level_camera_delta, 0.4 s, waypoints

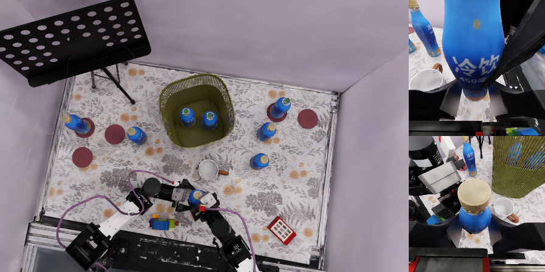R -30 1327 -34, -59 34 73, 80 12 59, 53. L -25 1389 -50, 97 10 -22, -20 -17 -96, 52. Camera 1547, 0 99 14, 100 0 0

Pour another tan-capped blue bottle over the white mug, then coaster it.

R502512512432500531460 L489497484433504530460
